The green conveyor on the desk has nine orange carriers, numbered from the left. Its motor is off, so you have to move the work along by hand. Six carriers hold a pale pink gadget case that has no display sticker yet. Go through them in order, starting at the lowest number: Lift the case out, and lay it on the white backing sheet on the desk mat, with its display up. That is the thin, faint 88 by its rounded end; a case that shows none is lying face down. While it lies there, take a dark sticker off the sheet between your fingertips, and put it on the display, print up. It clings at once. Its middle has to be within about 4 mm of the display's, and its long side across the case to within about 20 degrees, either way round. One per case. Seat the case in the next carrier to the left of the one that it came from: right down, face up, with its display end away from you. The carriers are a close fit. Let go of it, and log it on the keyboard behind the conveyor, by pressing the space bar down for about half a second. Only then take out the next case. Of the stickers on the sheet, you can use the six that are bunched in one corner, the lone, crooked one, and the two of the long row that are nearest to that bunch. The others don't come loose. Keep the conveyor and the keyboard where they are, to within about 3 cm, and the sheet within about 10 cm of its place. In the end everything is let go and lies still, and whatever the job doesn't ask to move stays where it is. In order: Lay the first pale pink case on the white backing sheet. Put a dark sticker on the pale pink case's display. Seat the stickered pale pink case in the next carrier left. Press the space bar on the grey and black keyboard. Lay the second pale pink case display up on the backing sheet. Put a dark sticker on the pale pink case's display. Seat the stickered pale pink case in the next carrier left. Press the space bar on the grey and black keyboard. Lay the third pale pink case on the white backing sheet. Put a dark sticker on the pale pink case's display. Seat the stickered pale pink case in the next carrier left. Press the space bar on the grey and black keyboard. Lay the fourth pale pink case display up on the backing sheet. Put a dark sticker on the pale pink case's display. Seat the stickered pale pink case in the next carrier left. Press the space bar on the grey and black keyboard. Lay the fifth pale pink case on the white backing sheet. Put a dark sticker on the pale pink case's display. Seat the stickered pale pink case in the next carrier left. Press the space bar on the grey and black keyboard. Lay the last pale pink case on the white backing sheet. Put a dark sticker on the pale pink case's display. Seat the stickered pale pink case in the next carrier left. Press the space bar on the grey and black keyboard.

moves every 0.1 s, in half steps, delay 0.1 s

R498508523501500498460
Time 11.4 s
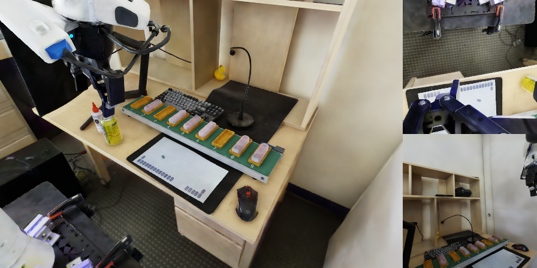C540 R446562346474596507427476564088e371494266

R494516547499498497460
R493524574499498496460
R490530594498500495465
R490532600499500496474
R490534600499500496483
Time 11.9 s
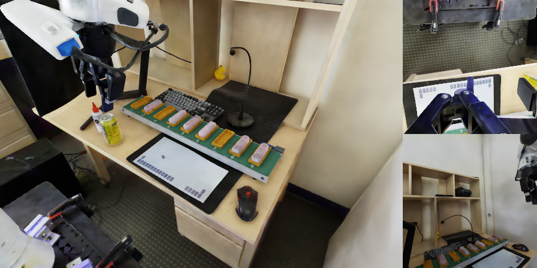C540 R445566356477597505425479562047e374492270

R492534601500502494493
R492532601
R494522576501502496500
R494520576501502496500
R496518583501502496500
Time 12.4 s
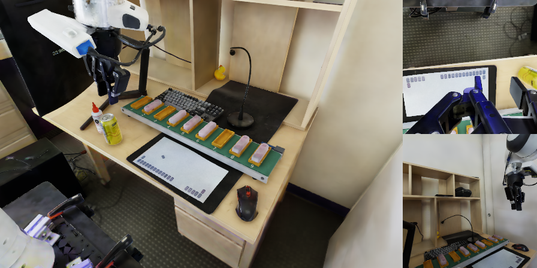C540 R442572371481598504423483562039e380488277

R495520598501502496500
R497514582
R497516586499502497500
R498516590499502496500
R496520602
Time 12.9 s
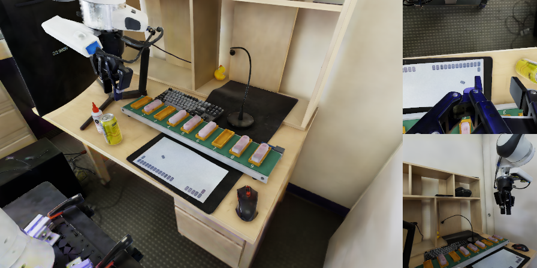C540 R441577384484599503422486561039e384485285

R496514583
R497516588501502498500
R497518592501502496500
R495520604499500496500
R496516585
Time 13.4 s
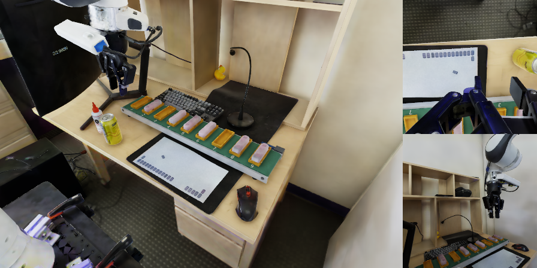C540 R439581397488599502421489560039e389483295

R497518588499502497500
R499520593501502496500
R500522604502502494500
R501516583
R499518587499500496500
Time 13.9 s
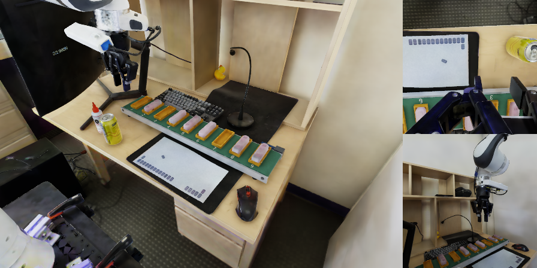C540 R437586412489599502421490560039e394483307

R502520590498500493500
R503522601499500491500
R505518582498500493500
R504522586498500493500
R506522591499500491500
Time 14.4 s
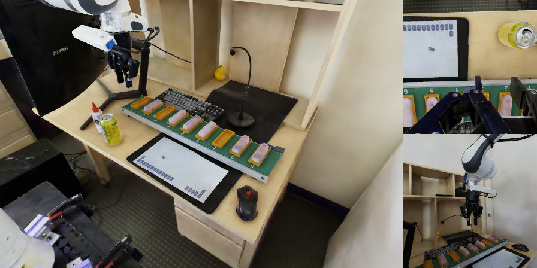C540 R435590425491600501420492559039e399485318

R505524601499500491500
R504518584499502491500
R503522588499502491500
R505520589499500491500
R505520589499500491500
